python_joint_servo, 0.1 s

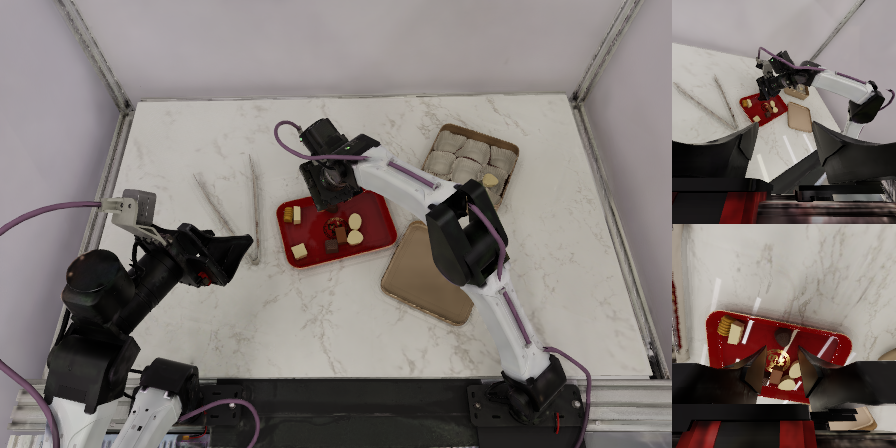R joints 40 136 117 -43 7 12, 418 43 46, 41 22 -88, 45 -89 -1, 48. L joints -12 23 45 -30 18 -28, 183 194 312, 85 -51 -13, -38 -77 50, 87. Camera -169 7 955, 50 3 -86, 0 -100 -3
right.servo_j([0.701, 2.378, 2.037, -0.755, 0.123, 0.216])
right.gripper.move(0.048)
left.servo_j([-0.214, 0.401, 0.784, -0.521, 0.312, -0.480])
left.gripper.move(0.087)

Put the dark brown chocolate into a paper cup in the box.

right.servo_j([0.702, 2.386, 2.059, -0.719, 0.144, 0.223])
